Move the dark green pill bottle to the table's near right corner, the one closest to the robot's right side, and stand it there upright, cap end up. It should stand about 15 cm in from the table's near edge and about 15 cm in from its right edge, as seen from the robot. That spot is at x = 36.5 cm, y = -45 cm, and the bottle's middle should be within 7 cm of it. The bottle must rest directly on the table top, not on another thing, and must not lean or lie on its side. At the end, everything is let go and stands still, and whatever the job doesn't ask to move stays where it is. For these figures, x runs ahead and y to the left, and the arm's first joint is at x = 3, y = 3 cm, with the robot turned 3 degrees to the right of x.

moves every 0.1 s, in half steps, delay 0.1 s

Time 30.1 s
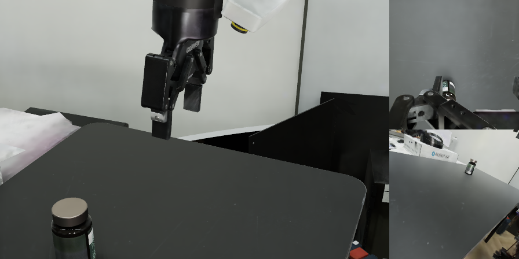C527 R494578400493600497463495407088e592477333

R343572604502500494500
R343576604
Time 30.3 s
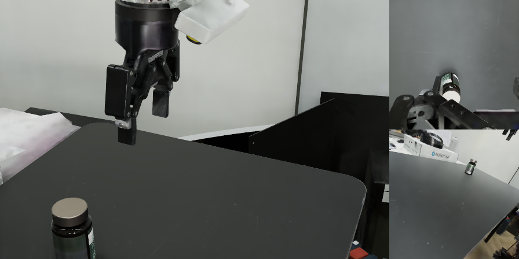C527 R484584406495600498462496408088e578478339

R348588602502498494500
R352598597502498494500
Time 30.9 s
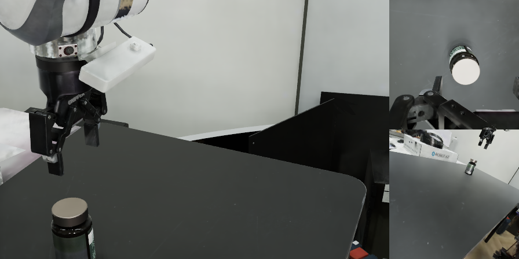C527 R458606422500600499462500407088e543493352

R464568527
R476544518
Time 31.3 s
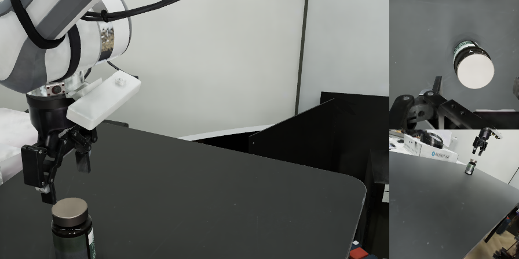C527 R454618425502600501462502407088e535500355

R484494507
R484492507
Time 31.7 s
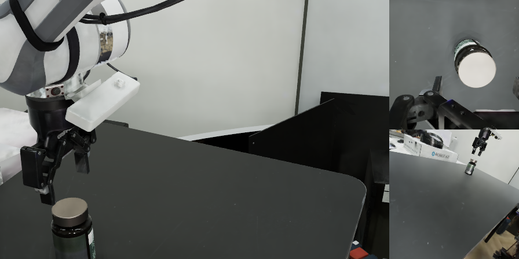C527 R453618426502600501462501407088e535500356

R491496505
R494498504
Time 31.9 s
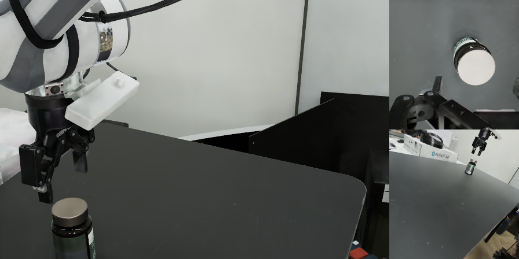C527 R452618426501600500463500407088e535500356

R497500503
hold
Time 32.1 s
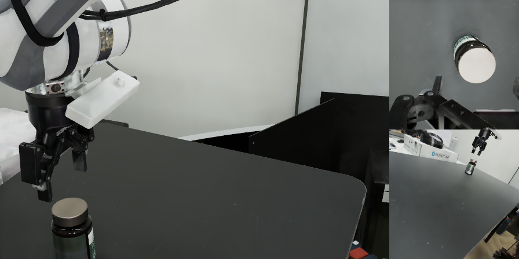C527 R452618426500600500463500407088e535500356

hold
hold
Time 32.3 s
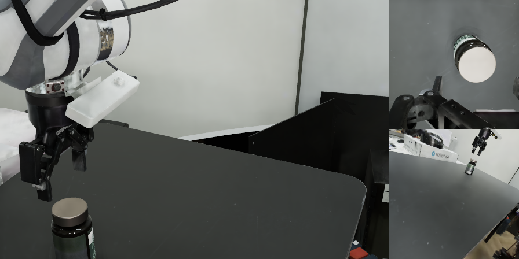C527 R452618426499600500463500407088e535500356

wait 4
R503512497
R507524492
R511554489
R517578485
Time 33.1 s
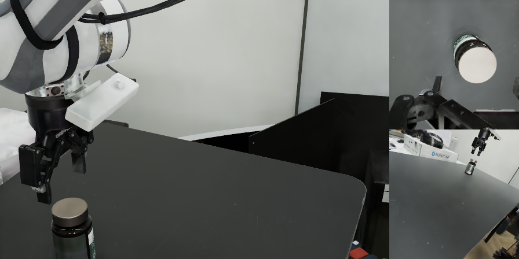C527 R452619427499600500463500407088e535501356

R517588485
R516586487
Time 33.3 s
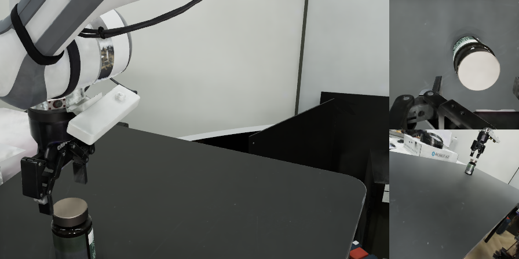C527 R452625426499600500463500407088e533503357

R512564492
R509544495
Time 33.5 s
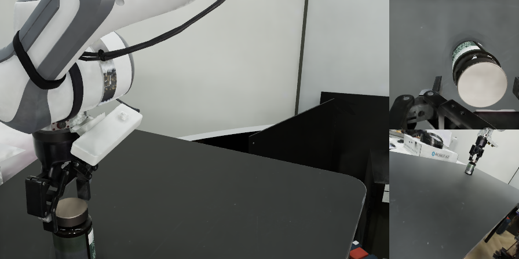C527 R453632425500600500463500407088e531505358

R509520495
R506504496
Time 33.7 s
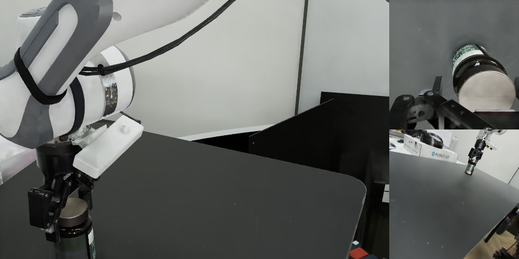C527 R453635425500600500463500407088e530507359

R506496496
R507496494
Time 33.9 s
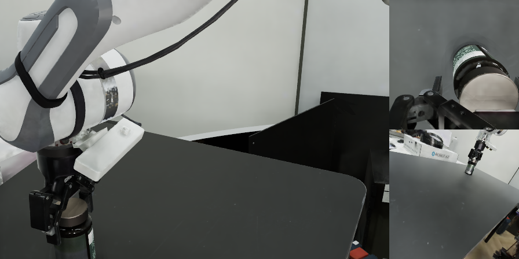C527 R453636425500600500463500407088e529507359

R505496493
R505496493
R507496494498500499460
R507496494498500499460
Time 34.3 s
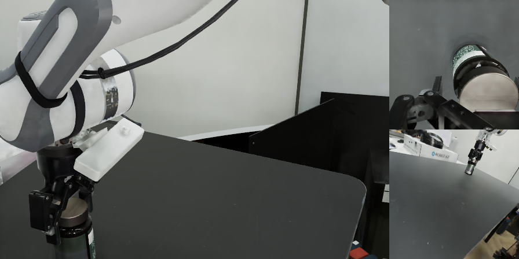C527 R453637425500600500463500407086e529507359

R507496494498500499460
R507494494500500500460
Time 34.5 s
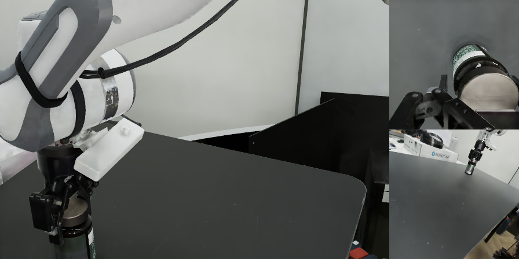C527 R453637425500600500463500407071e529507359

R507494494500500500460
R504496495501500498460
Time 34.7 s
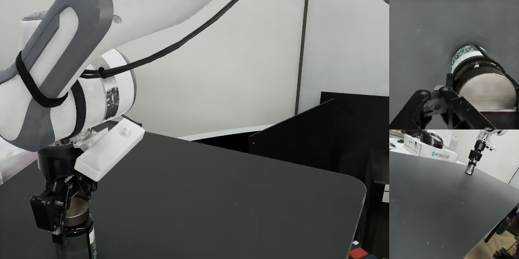C527 R453637425500600500463500407063e529507359

R503496499500500500460
R500496500500500500460
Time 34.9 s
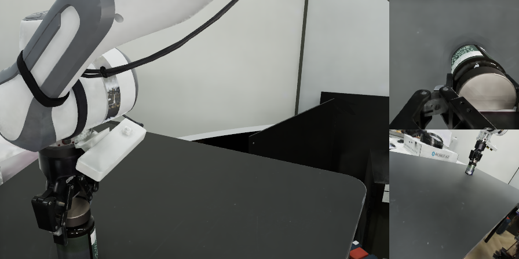C527 R454636424500600500463500407063e530507359

hold
hold
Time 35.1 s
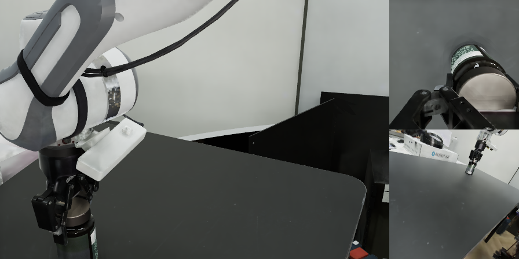C527 R454636424500600500463500407063e530506359

hold
hold
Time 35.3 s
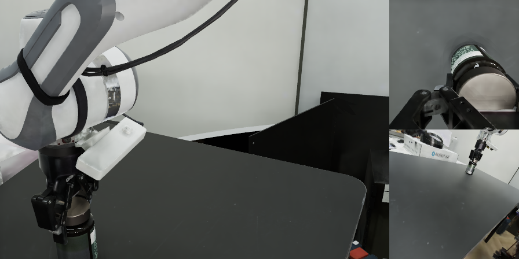C527 R454636424500600500463500407063e530506359

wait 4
R500488500
R500478500
R512450507
R527426513
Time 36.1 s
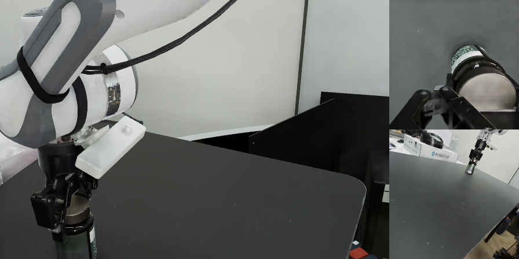C527 R454635424499600500463500407063e530506359

R571426532500508496490
R611434550500516496490
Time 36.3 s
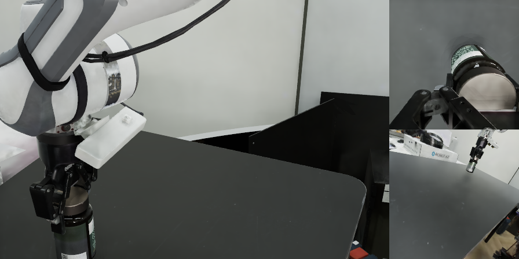C527 R454630426498600500462499408063e533503358

R645460563500522496490
R660480567500524496490
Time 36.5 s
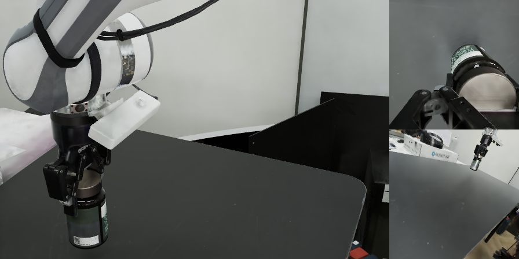C527 R461625430498600500458499409063e536500358

R662492568500526496490
R656496568501526498490
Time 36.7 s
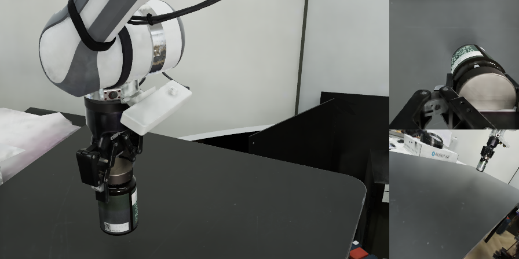C527 R474624436500600499451499413063e541497359

R649496569503526499490
R645496568504526500490
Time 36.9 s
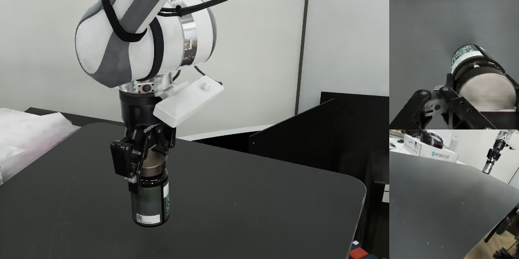C527 R486624441501600498445499416063e545495361

R643494569504528501490
R640494570504528501490
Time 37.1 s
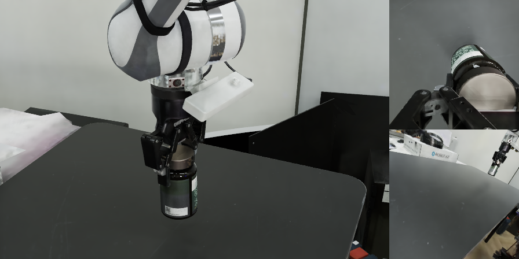C527 R498624447501600499439500420063e548493362

R639494572503528503490
R637494573503528503490
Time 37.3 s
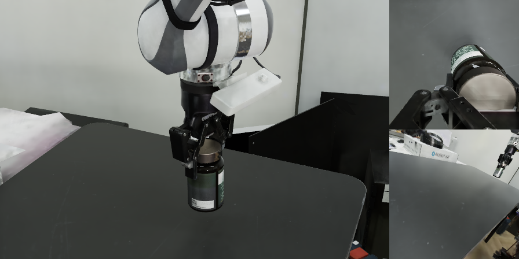C527 R506624451502600499435500424063e551493363

R634496574503528503490
R633496576504528501490
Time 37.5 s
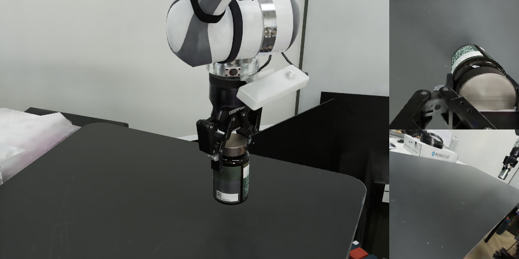C527 R521624457501600498428500430063e554492365

R619508570504522501490
R605520567504518501490
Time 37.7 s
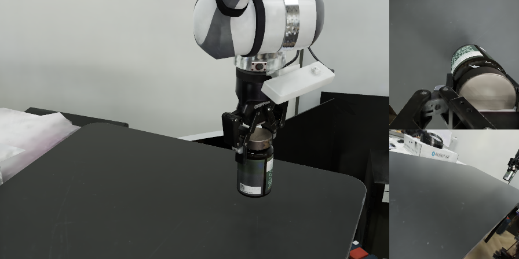C527 R532623462501600499424500436063e557492367

R572542552504510501490
R545560544504506500490
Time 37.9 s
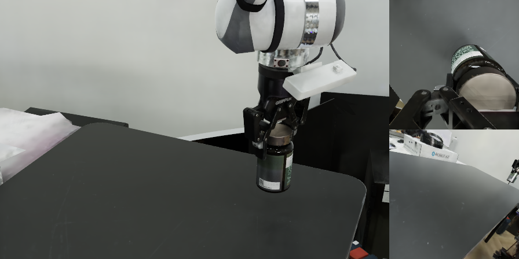C527 R540624466500600498421499439063e559492370

R518560535
R500554528
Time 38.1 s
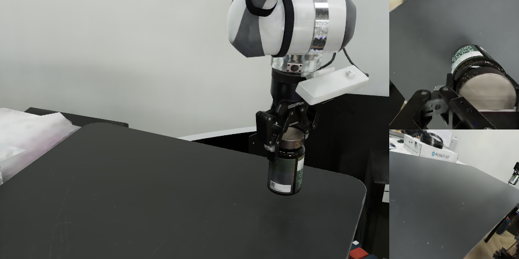C527 R545627467500600499420499440063e559494372

R492536527
R490520526
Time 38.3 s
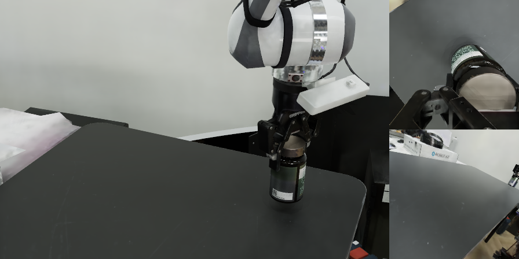C527 R545631467500600498420499440063e558495373

R493508529
R495504530
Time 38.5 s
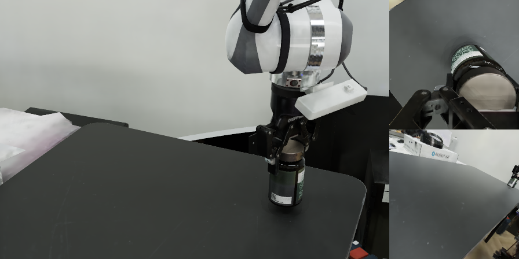C527 R545633467501600498420500440063e557496374

R495502528
R495504528
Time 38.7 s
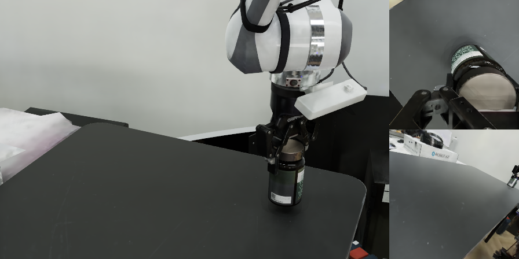C527 R545633467500600499420500440063e557496374

R496506522
R496506516
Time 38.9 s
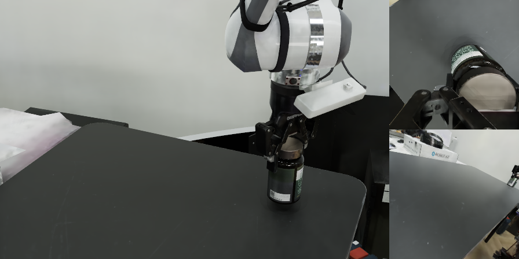C527 R545632468500600500420500441063e557496374

R499506508
R499504504
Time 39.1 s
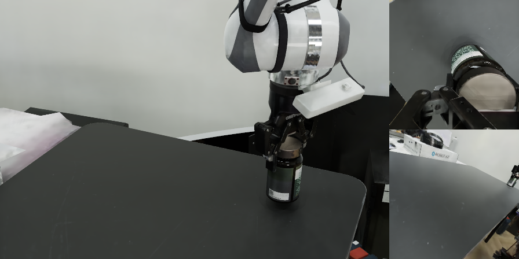C527 R544633470500600500420500441063e556497375

hold
hold
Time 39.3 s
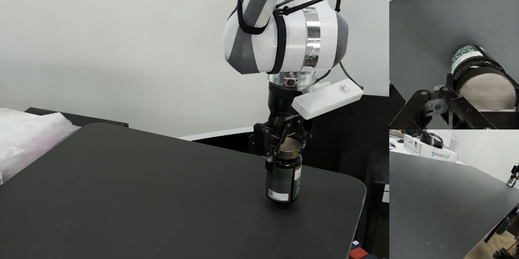C527 R544634471500600500420501441063e556498376

R501496498
R501496498
R501496498
R500496496
R500496496
R500496496
R500496496
R500496496
R500496496
R500496496
R500498496
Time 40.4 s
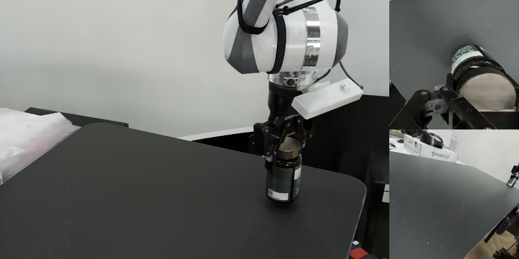C527 R544633471500600501420501441063e556498376

R500500496
R502500494
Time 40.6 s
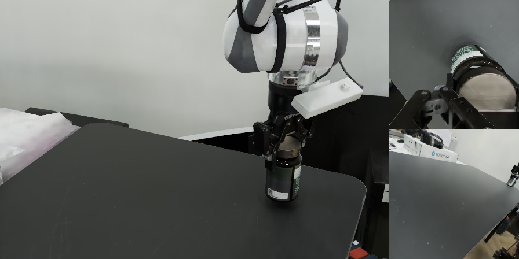C527 R544633471500600501420501441063e556498376

R502500494
R502506494
R501512496
R501516498
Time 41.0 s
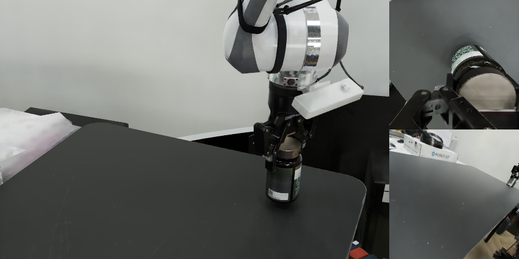C527 R544633470500600500420500441063e556498376

R499518502
R500520504
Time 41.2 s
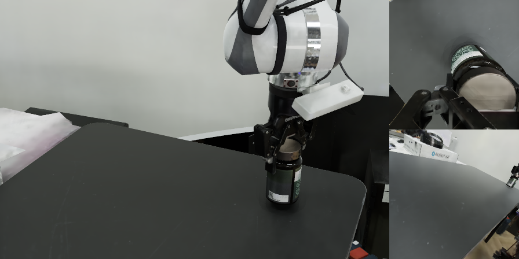C527 R544634470500600500420500440063e556498376

R502522507
R503522510
